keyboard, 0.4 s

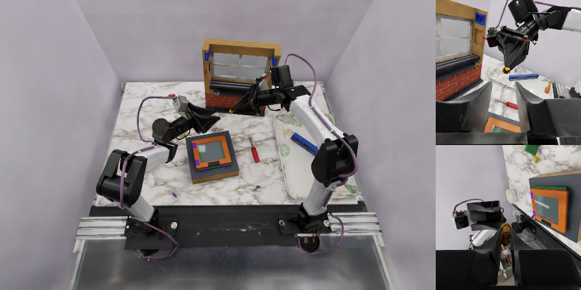R 71 681 545, -87 45 19, 43 89 -16, 11. L -12 678 518, 86 -28 43, 36 -27 -89, 40. Camera 949, 0 87 50, 100 0 0

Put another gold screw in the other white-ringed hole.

R> a8 r6 w3 j2 x11
